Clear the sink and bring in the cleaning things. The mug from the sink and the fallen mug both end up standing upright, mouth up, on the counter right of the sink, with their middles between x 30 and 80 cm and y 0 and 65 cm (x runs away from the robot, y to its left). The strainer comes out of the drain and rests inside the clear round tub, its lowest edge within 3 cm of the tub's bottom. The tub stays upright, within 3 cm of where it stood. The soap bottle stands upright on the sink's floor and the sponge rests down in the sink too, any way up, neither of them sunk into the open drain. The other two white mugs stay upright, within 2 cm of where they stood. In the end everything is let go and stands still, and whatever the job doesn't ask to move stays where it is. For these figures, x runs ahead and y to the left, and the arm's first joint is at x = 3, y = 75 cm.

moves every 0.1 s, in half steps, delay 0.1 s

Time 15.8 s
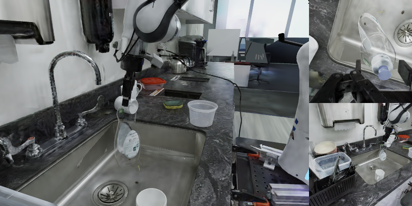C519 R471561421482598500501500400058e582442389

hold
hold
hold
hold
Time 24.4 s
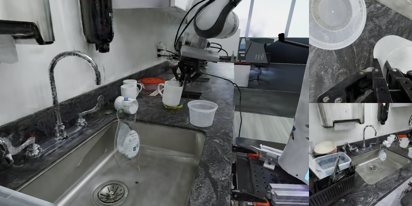C519 R526557455483598511402483499006e616435383

R589482548487590497494
R597492531486590495494
R605504507483588492494
R613516491483586492494
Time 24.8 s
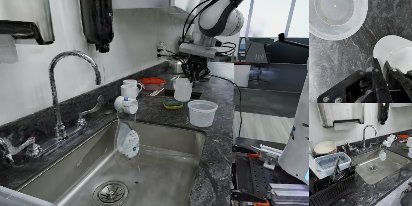C519 R539557465490599511413486547006e616435382

R606526473483576492494
R599532463485566493494
R571534463489544494494
R550532468492528497494
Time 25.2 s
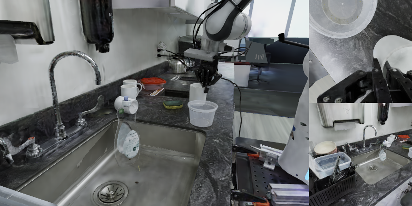C519 R554564464497600505437495578006e616435381

R525528477497514498494
R513528487500506500494
R505520494
R502510497
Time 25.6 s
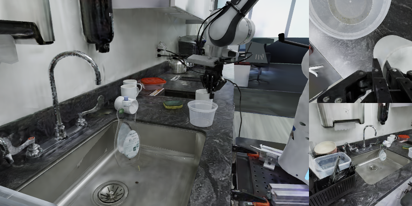C519 R558569461499600502444498583006e616435382

hold
hold
hold
hold
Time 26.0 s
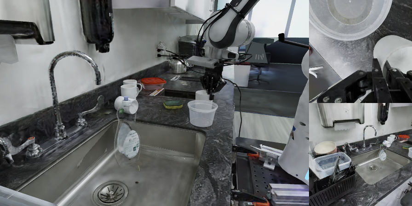C519 R558570461499600502445498583006e615435382

R504500498
R504500498
R504500495
R504498495
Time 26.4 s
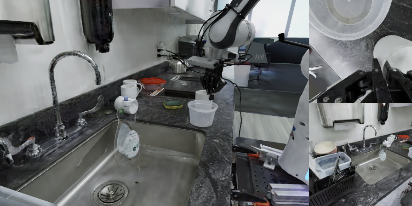C519 R558570461499600503445497583006e615435382

R504498495
R504498495
R501498496
R501498496
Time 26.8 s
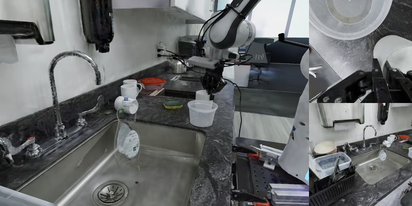C519 R558570461499600503445497583006e615435382

hold
hold
hold
hold
hold
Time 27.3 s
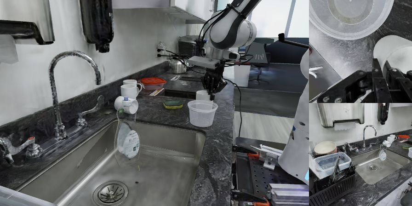C519 R559570461499600503445497583006e615435381

hold
R499498502500500500532
R499498502500500500532
R499498502500500500530
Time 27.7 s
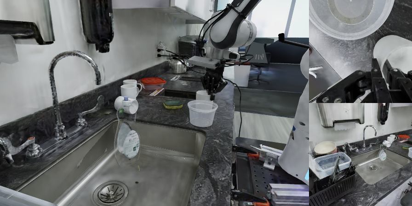C519 R559570461498600503444497583013e615435381

R500500500500500500520
R501502498498500499511
hold
hold
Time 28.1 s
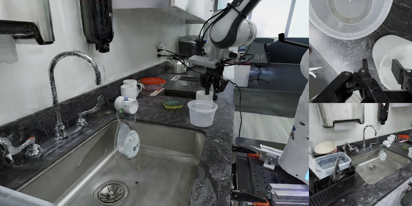C519 R558569461498600503444496583038e616435381

hold
R501482498
R501460498
R500438500
R499420502
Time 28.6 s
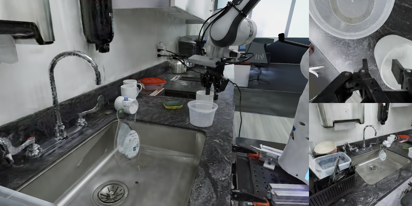C519 R559568460499600502444498583038e617435380

R481424508500506503500
R465432513498510503500
R424454530495522506521
R390472545491534508521
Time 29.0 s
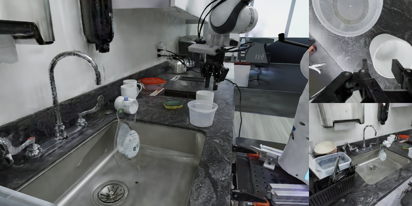C519 R556557461496600502446497584040e620436376

R364508562488542509535
R350538577486546509526
R355574591486546509524
R362598601490544510515
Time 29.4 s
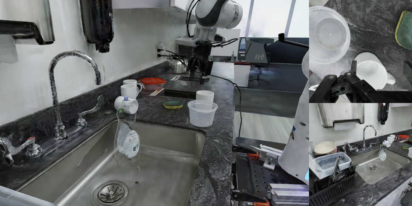C519 R539554467489599498462498592074e612436384

R386606599495538506505
R406606589496532505500
R429588569499524502500
R447570553500518503500
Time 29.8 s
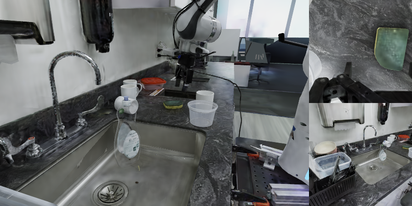C519 R525567478484599495476501597083e597439400

R464544538502514501500
R475526526502510501500
R480512520504508501500
R484508518504508501500
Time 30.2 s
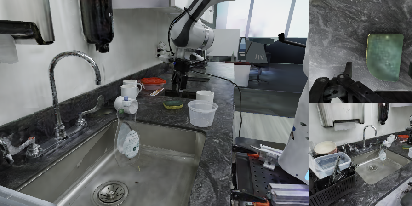C519 R521573481484598494480502598083e591443406

R486508515504508501500
R487510513504508501500
R489512511503506500500
R491510508
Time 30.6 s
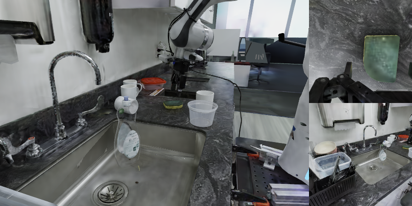C519 R520573482483598496482501598083e591443407

R495506506
R499502504
hold
hold
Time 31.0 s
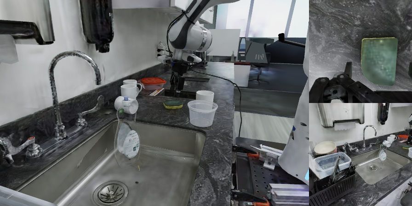C519 R519574483483598497483501599083e590444408

hold
R503498500
R503498500
R503498500
R503498500
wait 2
R502518504
